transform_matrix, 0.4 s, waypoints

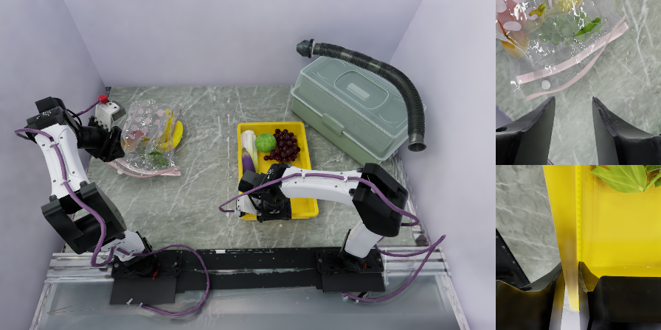R 132 -113 54, 2 -7 -100, 100 1 2, 14. L 289 381 207, 51 -41 -76, -62 -79 1, 39. Camera -206 22 942, 51 -2 -86, -2 -100 1
right matrix: -0.011 1.000 0.021 0.132 0.997 0.012 -0.072 -0.113 -0.072 0.021 -0.997 0.054; gripper: 0.014
left matrix: 0.599 -0.618 0.509 0.289 -0.461 -0.786 -0.412 0.381 0.655 0.012 -0.755 0.207; gripper: 0.039

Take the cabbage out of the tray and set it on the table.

right matrix: 0.127 0.992 0.016 0.125 0.989 -0.126 -0.072 -0.084 -0.069 0.025 -0.997 0.053; gripper: 0.000
left matrix: 0.596 -0.620 0.510 0.289 -0.464 -0.784 -0.412 0.381 0.656 0.009 -0.755 0.207; gripper: 0.040
